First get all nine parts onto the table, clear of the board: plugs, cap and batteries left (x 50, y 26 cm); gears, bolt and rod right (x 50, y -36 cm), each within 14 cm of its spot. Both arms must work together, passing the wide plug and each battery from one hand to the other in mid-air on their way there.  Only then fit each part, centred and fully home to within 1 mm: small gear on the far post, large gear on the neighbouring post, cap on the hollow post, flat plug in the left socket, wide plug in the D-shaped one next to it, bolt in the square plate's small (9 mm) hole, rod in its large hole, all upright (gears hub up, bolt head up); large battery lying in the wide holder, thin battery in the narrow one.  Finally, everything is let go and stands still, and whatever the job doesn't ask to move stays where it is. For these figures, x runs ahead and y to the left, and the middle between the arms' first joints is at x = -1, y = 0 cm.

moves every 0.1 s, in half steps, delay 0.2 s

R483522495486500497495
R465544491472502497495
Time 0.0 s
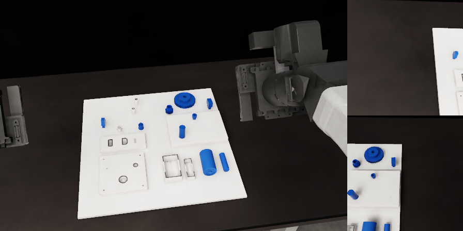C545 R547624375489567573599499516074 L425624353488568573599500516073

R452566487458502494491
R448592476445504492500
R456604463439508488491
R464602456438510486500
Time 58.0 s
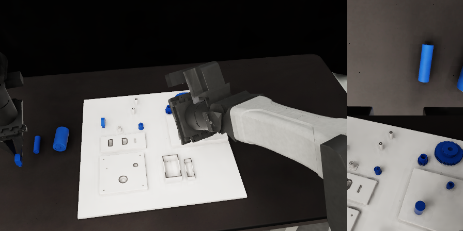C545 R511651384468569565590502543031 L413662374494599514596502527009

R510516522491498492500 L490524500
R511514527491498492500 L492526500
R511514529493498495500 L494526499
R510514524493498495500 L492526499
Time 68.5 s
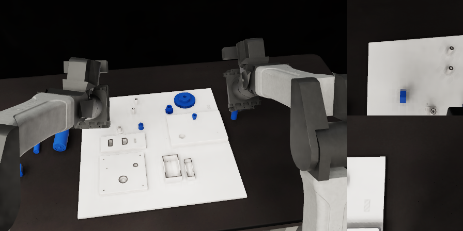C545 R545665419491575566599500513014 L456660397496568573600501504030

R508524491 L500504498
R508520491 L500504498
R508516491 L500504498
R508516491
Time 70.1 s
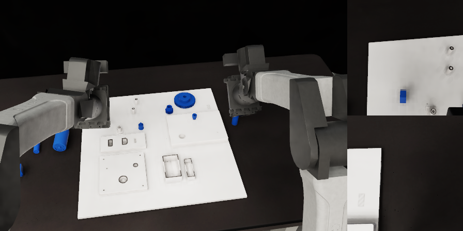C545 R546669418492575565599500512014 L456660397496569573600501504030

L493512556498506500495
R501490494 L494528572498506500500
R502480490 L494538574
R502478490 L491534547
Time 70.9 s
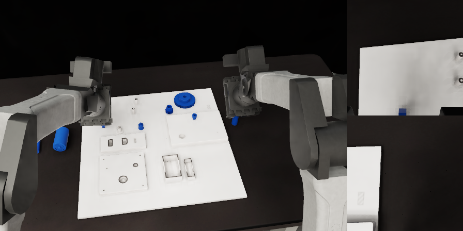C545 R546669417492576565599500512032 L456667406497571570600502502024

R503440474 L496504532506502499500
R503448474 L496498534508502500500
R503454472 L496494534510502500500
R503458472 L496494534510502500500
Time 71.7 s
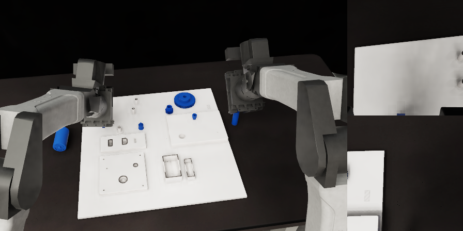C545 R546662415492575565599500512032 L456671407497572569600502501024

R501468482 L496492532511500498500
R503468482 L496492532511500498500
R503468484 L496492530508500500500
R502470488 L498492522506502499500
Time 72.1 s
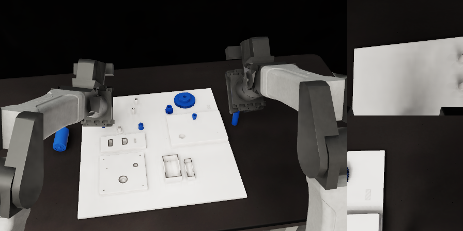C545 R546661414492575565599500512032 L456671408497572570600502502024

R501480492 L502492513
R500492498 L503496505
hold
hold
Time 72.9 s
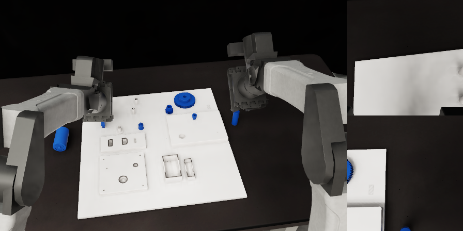C545 R546657411492576565599500512032 L456670412498569572600502501024

R499500506
R499500506
R499500506 L501502496
R499500506 L499502496
R499500504 L499502496
L499502496
R500504502 L499502496
R471504492500492500500 L500502498500500500475
R442504485498486500500 L500500500500500500475
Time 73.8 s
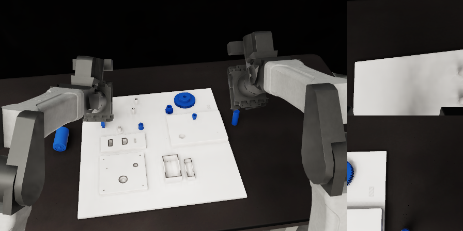C545 R546657412492575565599500512032 L456670412498569572600502501024

R442502483498486500500 L500500500500500500488
R425502476498482500500 L500500500500500500493
R420500471498480498500 L500500500500500500493
R413500467498478498500 L500500500500500500493
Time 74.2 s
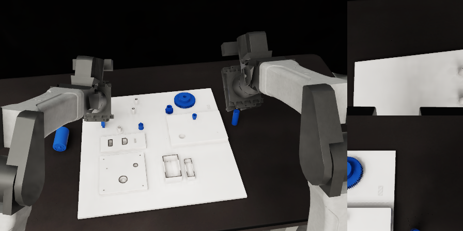C545 R543657411490575565599500515032 L456670412498569572600502501007

R409500462498478498500
R423498465498480498500
R441498468498484498500
R464498475498490498500 L500494500
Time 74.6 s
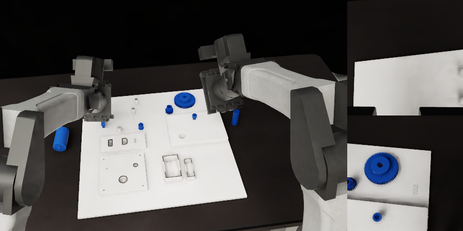C545 R528657408482575563596500527032 L456670412498569572600502501007

R477498479498494498500 L500488500
R485498481 L500472500
R489498482 L500456498
R491498484 L496430497
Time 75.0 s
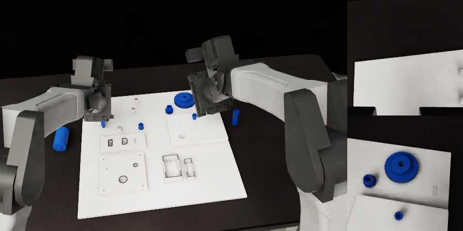C545 R523657407479575562595500531032 L456670412498569572600502501007

R491498484 L493410493500496500494
R491498484 L490394490
R491498484 L462404476500492500494
R493498484 L434420463500488500494
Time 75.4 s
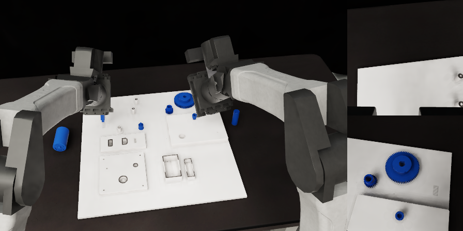C545 R523657407479575562595500532032 L456664413498570572600502501007

R499498485 L415434453500486500494
R504498489 L406450450500484500494
R506498491 L408470446500486500494
R505502495 L419482446498490500494
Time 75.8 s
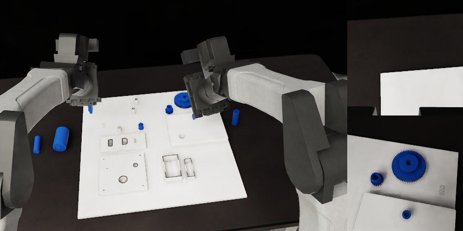C545 R521657406478576562594500533032 L447655412494569572600501506007

R505504497 L422484451500490500494
R504506499 L420474460506490501494
R504504501 L420464462510490500494
L419458468512490500494
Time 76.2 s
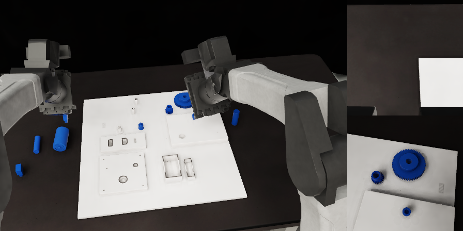C545 R521656405478576561594500533032 L433658404489573568599502514007

L418454470514490501494
L420456473514490503494
L422468469514492503494
L422480469512492502494
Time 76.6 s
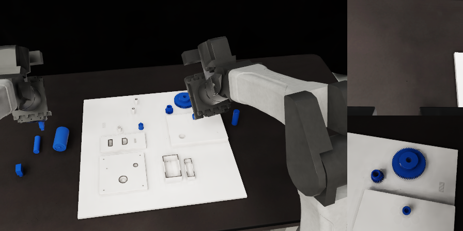C545 R521656404478576561594500533032 L419658398484573566598502521007

L426486470512492502494
L448504482512494502494
L471512490511498504494
L492516500513502505494
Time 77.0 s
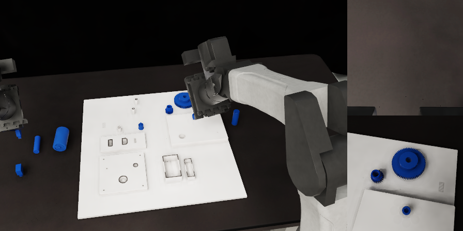C545 R521656404478576561594500533032 L405660393480573565596502528007

L497516504512502502494
L497516506512502502494
L497508506510502502494
L497514504508500501494
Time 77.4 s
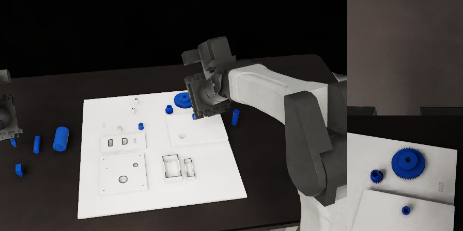C545 R521656404478576561594500533032 L403665392479572566596502528007

L498518500
L496524497
L499530496
L499528494
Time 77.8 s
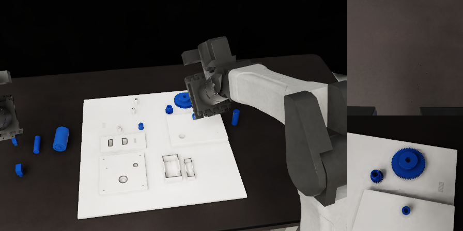C545 R521656404478576561594500533032 L403666393479569569596502528007

L500530492
L500530492
L499528494
L499524494
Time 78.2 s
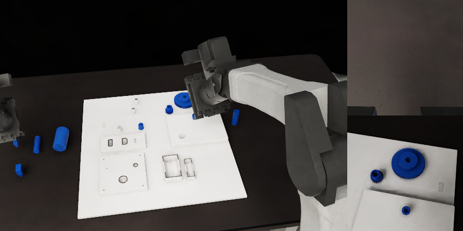C545 R521656404478576561594500533032 L403668393479569569596502528007

L500520492
L500518492
L500516490
L500518490
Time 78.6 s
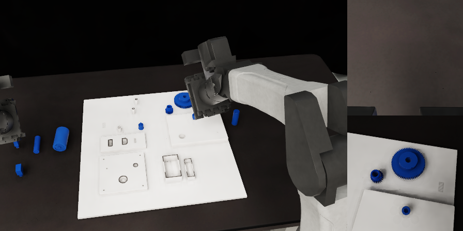C545 R521656404478576561594500533032 L403669394479569569596502528007

L500514490
L499506496
hold
hold
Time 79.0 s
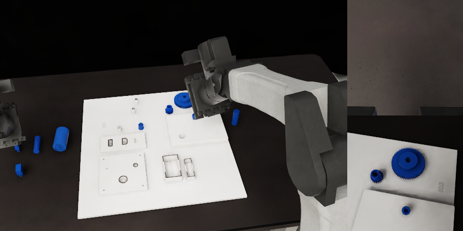C545 R521656404478576561594500533032 L403671392479570569596502528007

hold
hold
hold
L500500500500500500519
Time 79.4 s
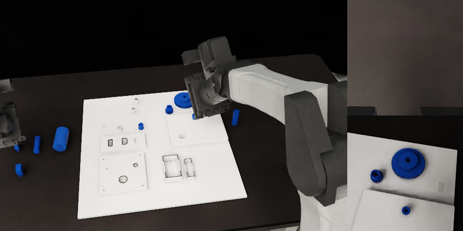C545 R521656404478576561594500533032 L402671393479569569596502528007

L500500500500500500520
R493510527 L500500502500500500518
R488522555
R483540566 L501488496
R486558554498500500500 L504480491
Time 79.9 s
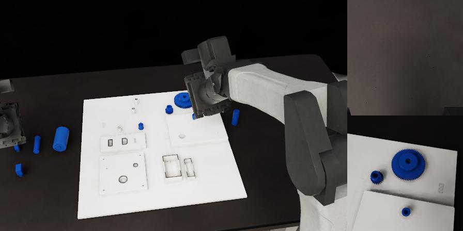C545 R521656406478575562594500533032 L403671393479569569596502528027

R494552531 L504478491
R492540531 L505464483
R491524537507502503500 L506450479
R490514541511502504500 L506444477
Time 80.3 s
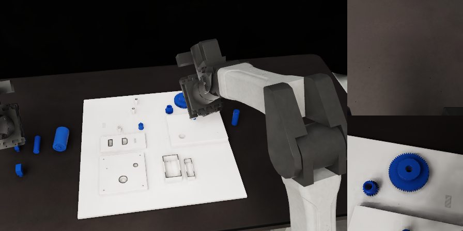C545 R519665412479578559594500534032 L403672392479569569596502528026

R491510537509502504500 L506436477
R492506529507502503500 L506440479
R495502528507502503500 L506448477
R496502524507502503500 L507456475
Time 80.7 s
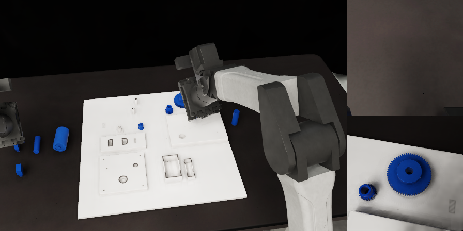C545 R518668414479578559594500534032 L403668391479569569596502528026

R496504524507502503500 L507458473
R496506522507502503500 L509458473
R496506522506502503500 L507456475
R496506520 L506460479
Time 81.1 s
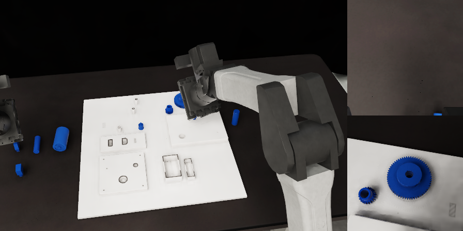C545 R518668415479577560594500534032 L403665389479569569596502528026

R499508518 L505464483
R499506518 L505470483
R499504518 L505470485
R499502516 L505470485
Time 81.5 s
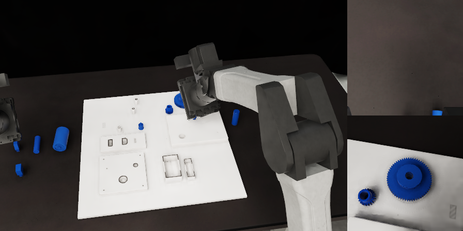C545 R517668415479577560594500534032 L404664389479569569596502528026

R500500512 L505470487
R501498506 L504472489
R501496504 L501480494
L501494496
